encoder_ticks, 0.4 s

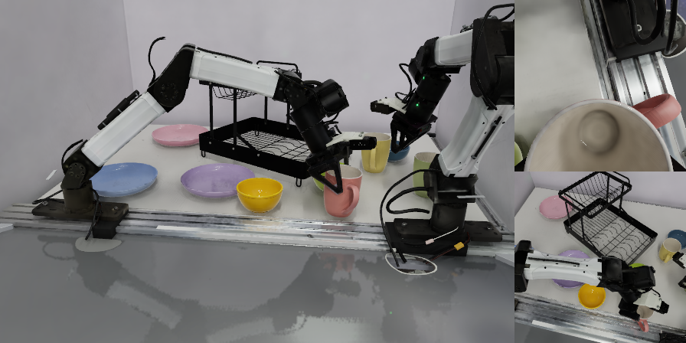R joints 8 59 46 -59 -13 -41, 205 -332 143, 26 27 -93, -79 62 -5, 36. L joints -77 141 126 -46 15 22, 86 -189 92, -15 -51 -85, -97 25 1, 81. Camera -853 -112 498, 92 11 -38, 12 -99 0
2136,2723,2573,1379,1898,1578,36,1167,3654,3484,1528,2218,2299,81

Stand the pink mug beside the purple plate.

2136,2723,2573,1379,1898,1578,36,1168,3637,3509,1515,2228,2300,40
